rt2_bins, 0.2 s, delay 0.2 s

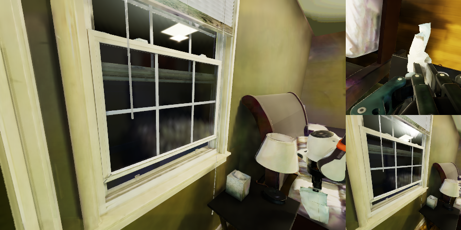R 218 -436 200, -7 -35 -93, -16 93 -34, 9. Camera 228 538 711, 74 -64 -20, -65 -76 1

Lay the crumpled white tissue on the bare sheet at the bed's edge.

0 125 106 128 134 126 128 255
